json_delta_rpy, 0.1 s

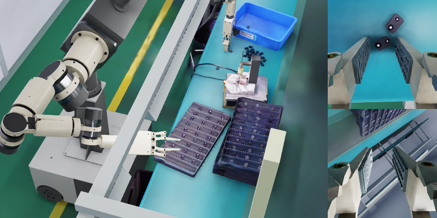R 592 -468 289, 81 49 -32, -22 77 60, 24. L 588 442 16, 0 0 -100, -3 -100 0, 30. Base. Head 0 60. Camera 925 -1649 1761, -21 66 -72, 95 30 0

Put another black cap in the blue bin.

{"left": {"grip": 0.00}}
